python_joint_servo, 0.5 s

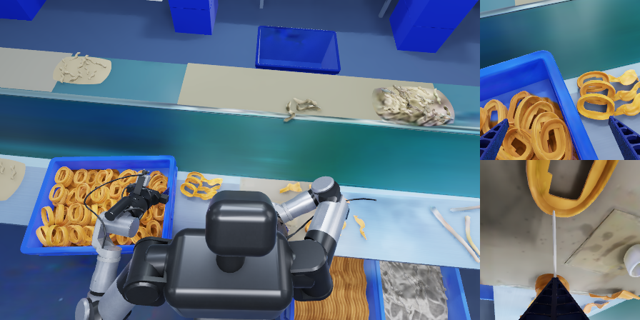R joints -74 -43 103 -130 -52 100 -80, 203 -244 61, 12 -43 -89, 97 25 0, 1. L joints 24 37 27 -142 55 59 98, 346 324 218, 79 -20 -58, -28 -96 -5, 103. Camera -83 -14 1275, 47 -1 -88, 1 -100 2
right.servo_j([-1.284, -0.755, 1.801, -2.273, -0.914, 1.750, -1.403])
right.gripper.move(0.001)
left.servo_j([0.416, 0.653, 0.466, -2.477, 0.962, 1.037, 1.702])
left.gripper.move(0.103)

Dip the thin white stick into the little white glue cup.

right.servo_j([-1.436, -0.858, 1.793, -2.279, -1.000, 1.691, -1.561])
right.gripper.move(0.000)
